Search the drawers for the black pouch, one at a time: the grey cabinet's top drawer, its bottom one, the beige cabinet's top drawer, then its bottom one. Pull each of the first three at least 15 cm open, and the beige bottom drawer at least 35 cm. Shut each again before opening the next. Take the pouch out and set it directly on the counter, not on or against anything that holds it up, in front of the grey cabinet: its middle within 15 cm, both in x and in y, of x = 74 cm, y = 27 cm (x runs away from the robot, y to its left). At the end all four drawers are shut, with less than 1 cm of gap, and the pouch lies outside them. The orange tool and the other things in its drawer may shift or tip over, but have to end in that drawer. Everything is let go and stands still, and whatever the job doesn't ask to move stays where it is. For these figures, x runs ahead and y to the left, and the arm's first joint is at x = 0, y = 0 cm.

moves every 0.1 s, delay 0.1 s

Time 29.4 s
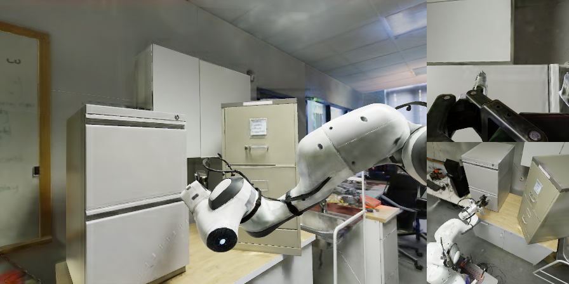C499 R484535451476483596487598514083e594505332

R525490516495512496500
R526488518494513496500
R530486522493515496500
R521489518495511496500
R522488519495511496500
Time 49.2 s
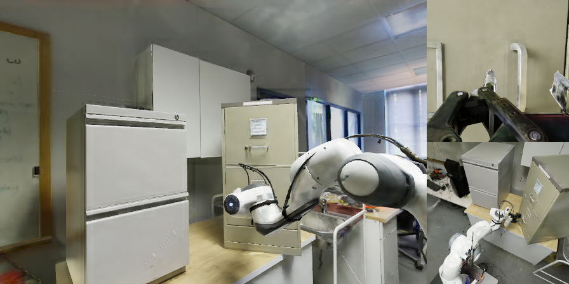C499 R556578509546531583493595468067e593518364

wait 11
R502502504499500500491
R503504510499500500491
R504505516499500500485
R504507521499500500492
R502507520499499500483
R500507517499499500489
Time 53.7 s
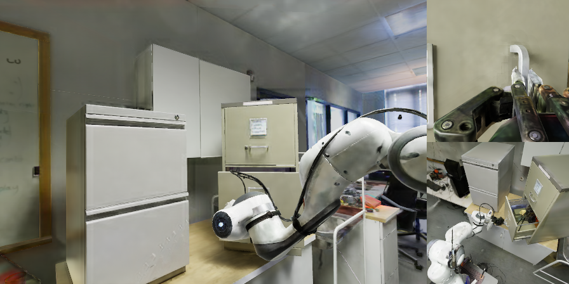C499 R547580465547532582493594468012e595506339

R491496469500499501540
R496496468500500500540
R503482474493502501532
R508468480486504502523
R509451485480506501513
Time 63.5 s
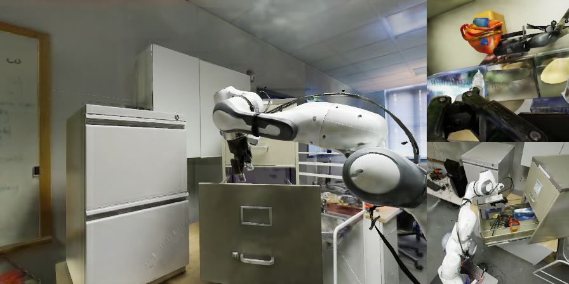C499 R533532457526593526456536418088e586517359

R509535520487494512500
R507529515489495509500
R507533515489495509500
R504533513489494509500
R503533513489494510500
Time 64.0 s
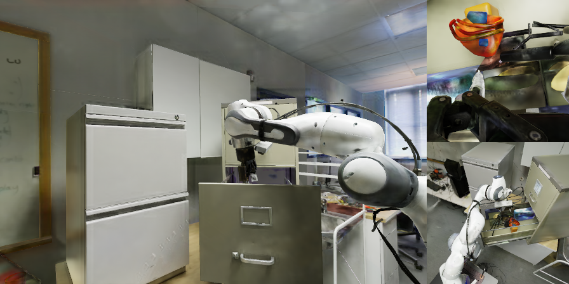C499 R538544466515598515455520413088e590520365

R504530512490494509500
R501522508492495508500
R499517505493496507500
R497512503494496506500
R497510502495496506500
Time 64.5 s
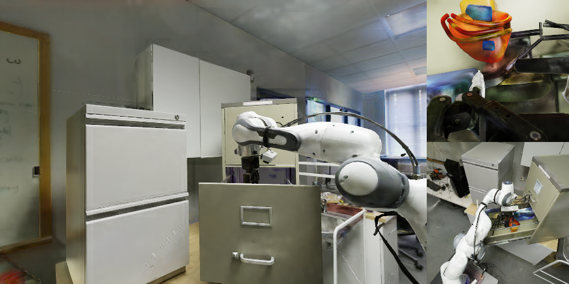C499 R541554471508600506457509410088e593524370

R497508502495496506500
R498508502495496506500
R498507503496497506500
R497507503496497506500
R497507503496497506500
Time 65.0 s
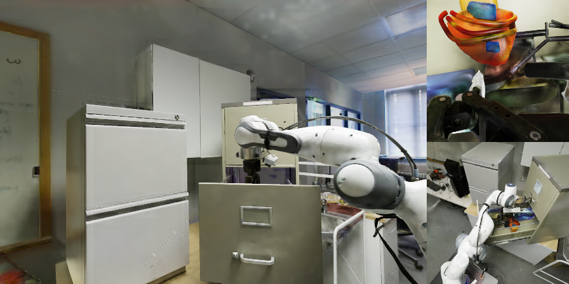C499 R542558473505600503459504409088e593526373

R496505501496497505500
R496502500497497505500
R495500498497497504500
R495499497498498504500
R495498496498498503500
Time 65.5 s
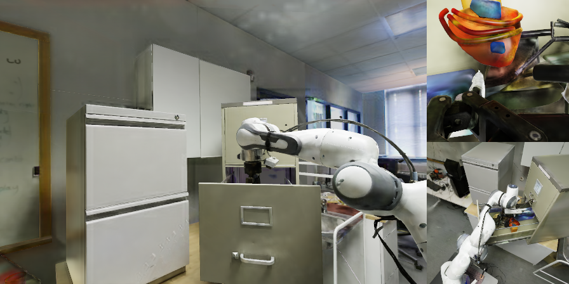C499 R542560474503600501459502409088e594527374

R496498496498498503500
R497499497498498503500
R499500498
hold
hold
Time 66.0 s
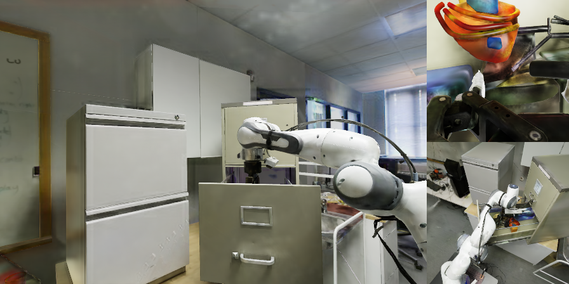C499 R541559474499600500461500408088e594527374

hold
R500500498
hold
hold
hold
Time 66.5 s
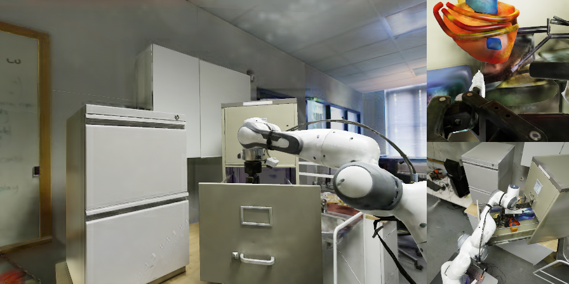C499 R541559473499600499461499408088e594527375

hold
R500508499499500500500
R500516499498500500500
R501530498496500501500
R502542498496500502500
R502549499496501502500
R503551498497501501500
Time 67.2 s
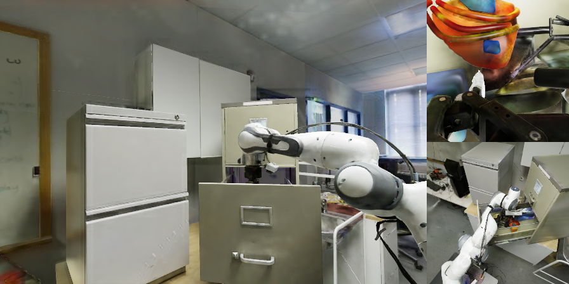C499 R541567473497600494462494408088e596527375

R503549495
R501547493499500500500
R502541491
R503537490
R504537490501501497491
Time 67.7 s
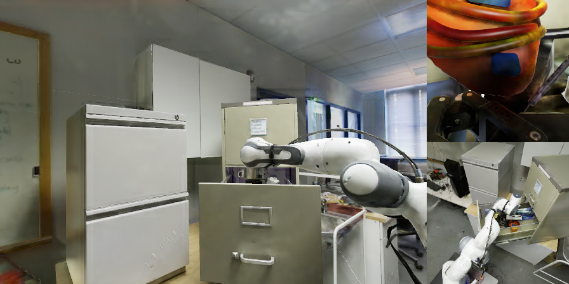C499 R540580474494599491462489408089e600527376

R504539489500500496491
R504541490499500496469
R505545493499500496476e502492492
R506543494500501495460e502492492
R508546498500501495460
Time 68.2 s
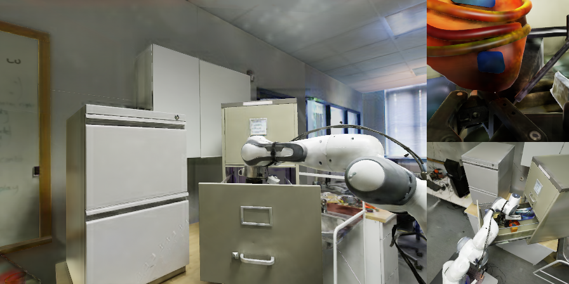C499 R539578471492599492462489408063e601524373

R509547502500501494460
R511549504500501494460
R512539506501501494461
R513530507502502494470
R511508507504502493479
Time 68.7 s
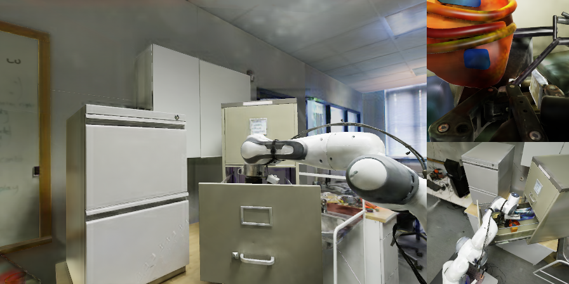C499 R539578470492599491463489408016e601523372

R508477504505501494489
R505452501507501494500
R502434497508501495500
R495426491509501496500
R490426486510500498500
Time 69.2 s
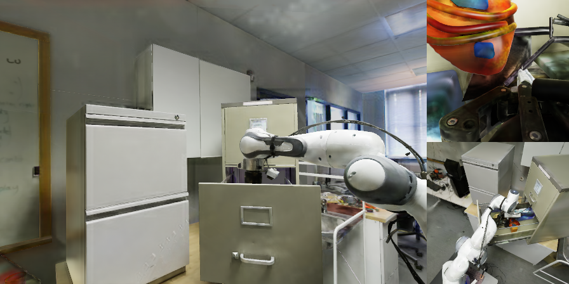C499 R539567470495600496464494407000e599523371

R482431480512500499500
R478436476512500500500
R475440472513499500500
R474441470513499501500
R473442469513499501500
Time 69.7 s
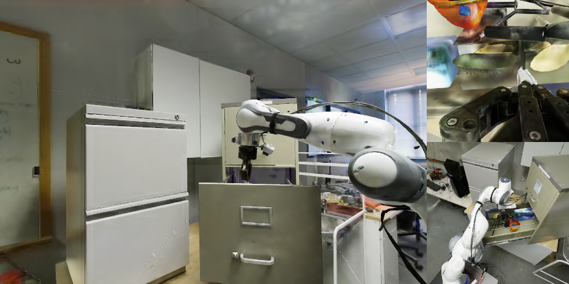C499 R530541462491599509468505406000e596518364

R472443470513500502500
R472444471514500503500
R471444473514500503500
R475451478513500502500
R478457483511500502500
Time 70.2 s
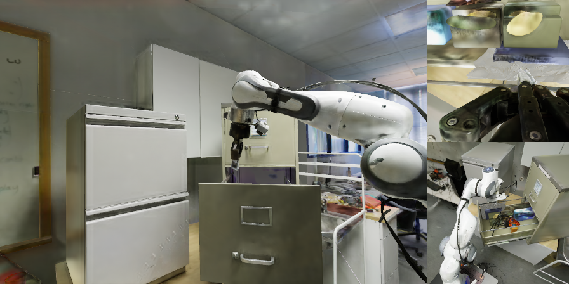C499 R518519449485596522472517406000e593513355

R487474491508501501500
R495488498504502500500e494499494
R501498503503503499500
R502501504502503499500
R501500502
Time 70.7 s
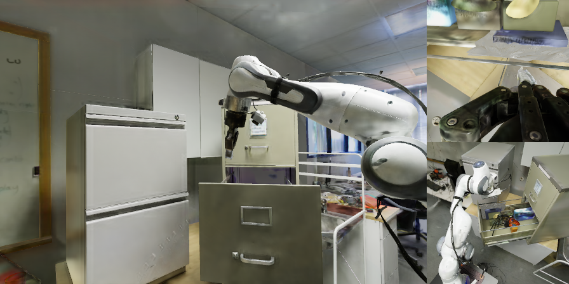C499 R514510445483594529472523407000e591512353

hold
hold
hold
hold
R500502500
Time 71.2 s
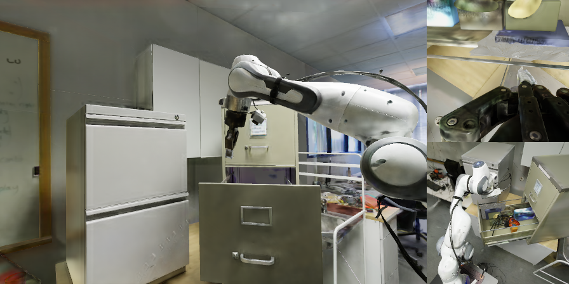C499 R514509446483594530471524407000e591512352

R500503500
R500503500
hold
hold
hold
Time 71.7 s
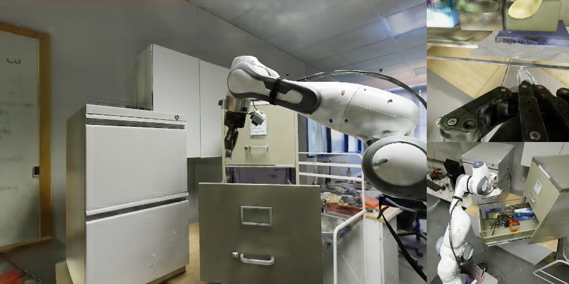C499 R514510446484594530471525408000e591512352

hold
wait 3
R504507504498501498531
R507515508497501497531
R512526514495502495540
R516536519493502493540
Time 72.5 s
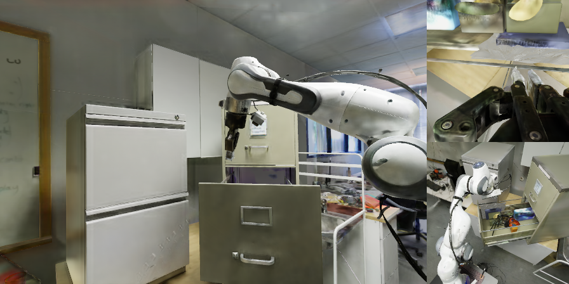C499 R515512447485594530470524408017e591512352

R517540522492502492540
R519542524492501492540
R519541524492500493540
R521539524492500493540
R517529519494499494533
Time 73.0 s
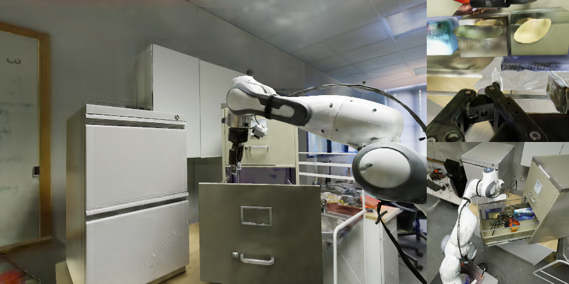C499 R521526454493598521467518407060e591515357

R518528518494498495524
R519529518494498496516e499512517
R523532520493498496507
R519527517494498497500
R519530516493497498500
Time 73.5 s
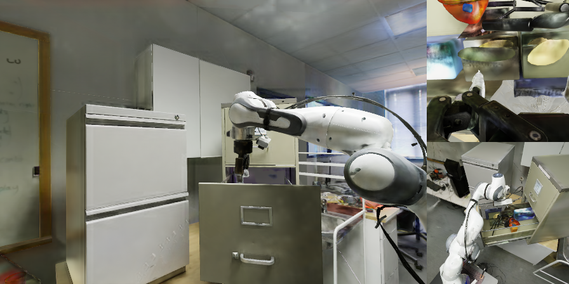C499 R529538462498599514466513407088e592518363

R519531516492497499500
R521534517491496499500
R517528513492496499500
R514532512492496500500
R511535510492496501500
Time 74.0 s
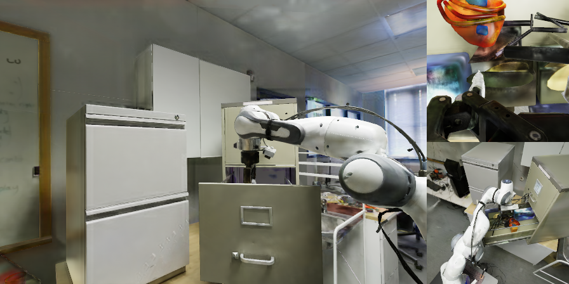C499 R538549468500600506467506406088e594521368

R510535509493496501500
R507536508494496501500
R503534506495496501500
R499530504496496500500
R497525502497496500500
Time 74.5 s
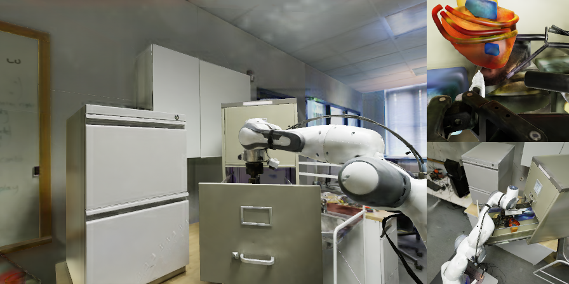C499 R543562471500600498467498405088e596523371

R496520501498496501500
R496516501499496501500
R496513501499497501500
R497511500499497501500
R496510499499496501500
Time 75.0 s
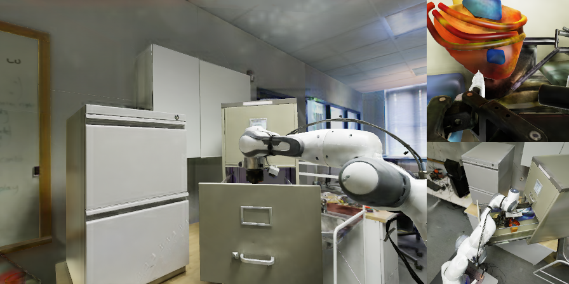C499 R543569472499600496468496405088e597524372

R496510499499496500500
R496509499500496500500
R496506499500496500500
R496503499500497500500
R497500498500497500500
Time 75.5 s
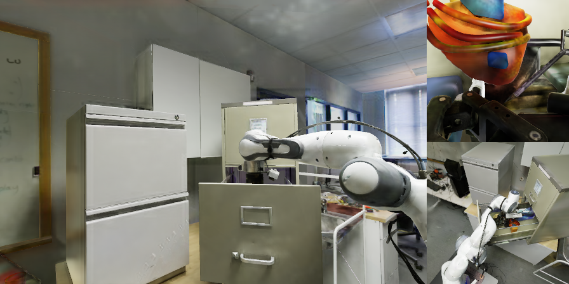C499 R543572472499600495468495405088e598524372

R497499499500497501500
R497499499500497501500
R497499499500497500500
R497499499500497500500
R497499499
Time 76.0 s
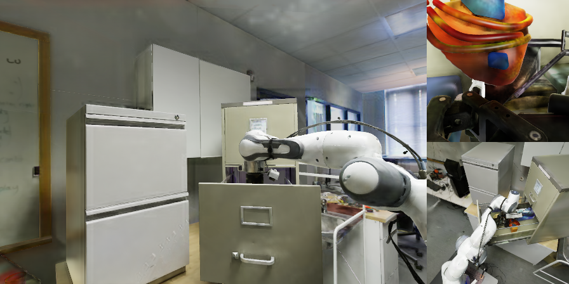C499 R543572472499600494469494405088e598524372

R498499499
hold
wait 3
R501504500
R501508500
R501511500
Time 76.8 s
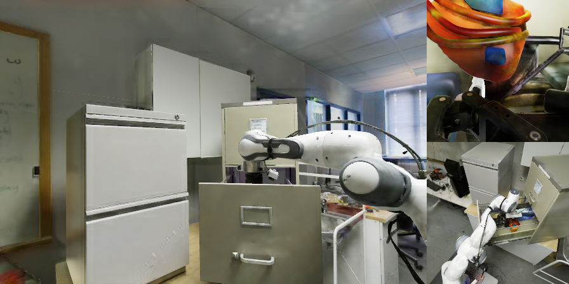C499 R542572472499600494471494404088e598524372

R501513501
R501514501
R501513501
R502513500
R502513499
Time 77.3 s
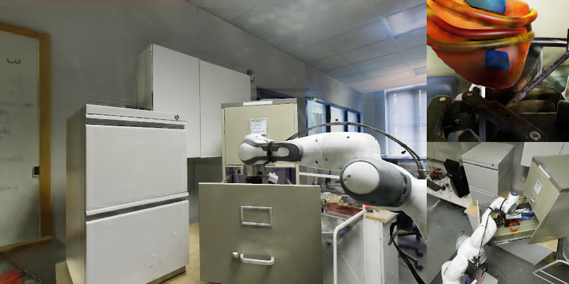C499 R541577472499600494471494404088e598524372

R502512499
R501512498
R501512498
R501512497
R501512497
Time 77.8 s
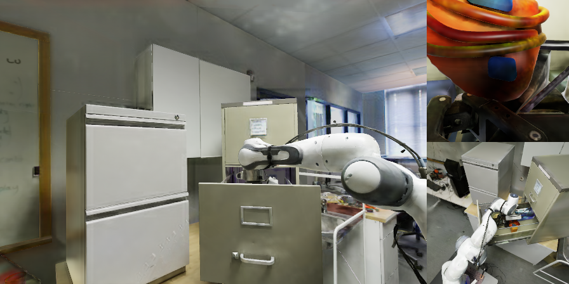C499 R541581472499600494472494404088e599523372

R502513496
R503513496
R503510496
R503509496
R503509497
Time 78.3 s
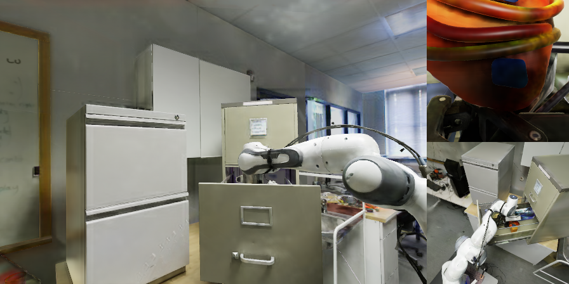C499 R541585472499600494472494404088e600523371

R502509497
R502509497
R502506497500501500493
R502503497501501501493
R502501498501501501495
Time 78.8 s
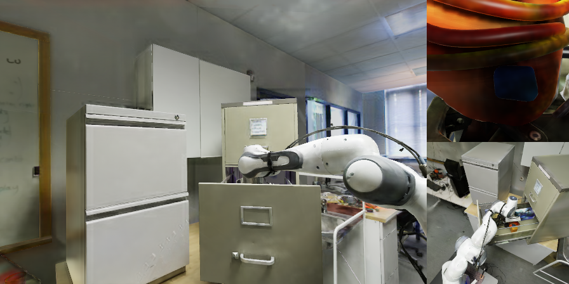C499 R541588472500600494472494404086e600522371

R501500498
R501500497
R501500498
R501500498
R501499498
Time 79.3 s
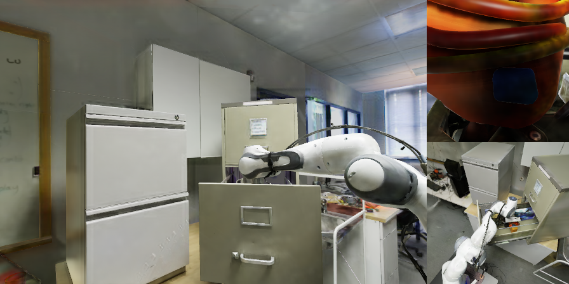C499 R541589471499600495472495404081e600522370

hold
hold
R500500500500501500476
R500500501500501500476
R500501501500501500480
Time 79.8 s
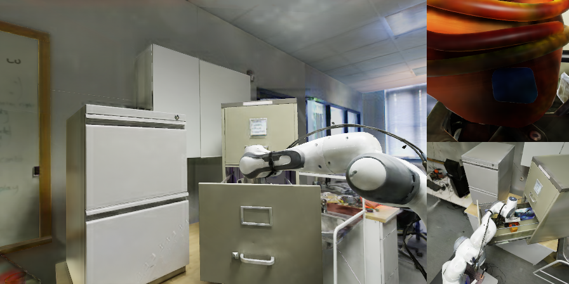C499 R542588471499600495472495404073e601521369

R500500501500501500489
hold
hold
hold
hold
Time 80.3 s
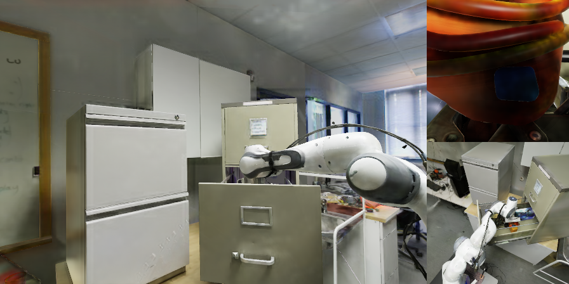C499 R542588471499600495471495404058e601521369

hold
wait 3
R499501500500500500469
R499501500500500500469
R499502500499500500472
R499502500499500500472
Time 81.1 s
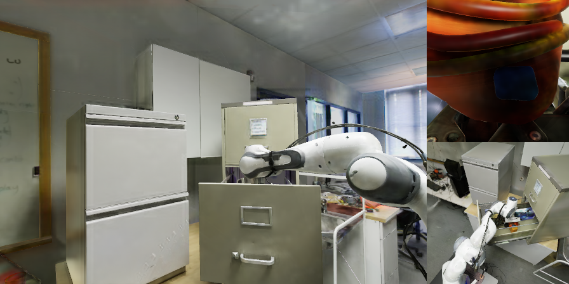C499 R542588471499600495471495405055e601521369

R499502500499500500472
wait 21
R499494500500500499490
R499485500
R498471501502500499490
R498456502503499499490
R497443503505499499490
R496436503506499498490
R494432501507499498490
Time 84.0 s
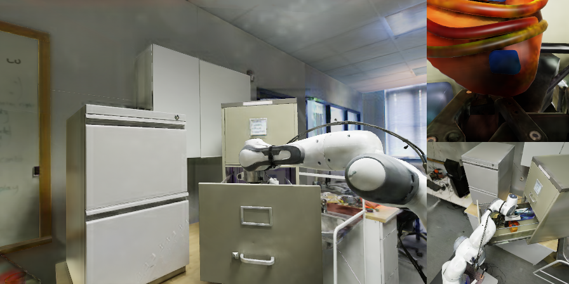C499 R541580470499600495471495405054e600521369

R492431499508499499490
R488428494509500500490
R486426489510500500490
R480424481512500502490
R474423474514500503490
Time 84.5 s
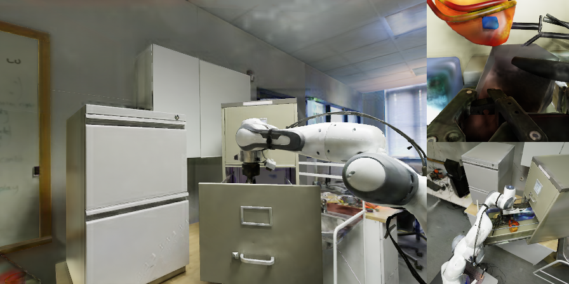C499 R537558468498600502471502404054e596520367

R471424468514500503490
R469424465514500504490
R469425464515500504490
R469426465515500505490
R471430467514500505490
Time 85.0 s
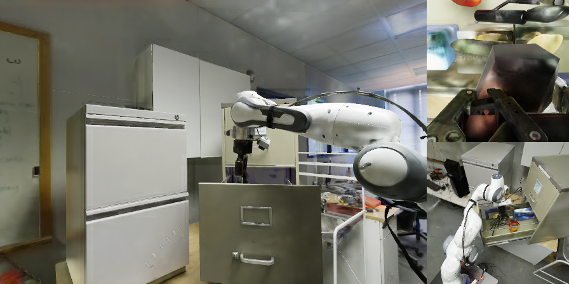C499 R525534457492598516471513405054e594514358

R472433470514500505490
R476442476513500504490
R481449481511501503490
R489464489508501502490
R496476494506500501490
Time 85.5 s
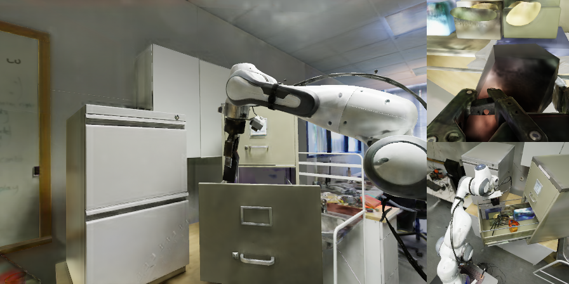C499 R514515446486595528470523408054e592511351

R500484499504500501490
R502488501503500500490
R502488501503500500490
R502488500503500500490
R501489499
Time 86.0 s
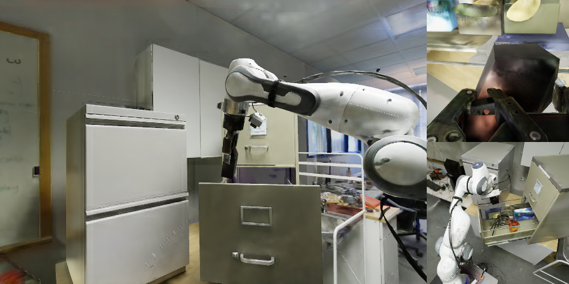C499 R513513446486594530469525408053e591511351

R500493498
R499496498
hold
hold
hold
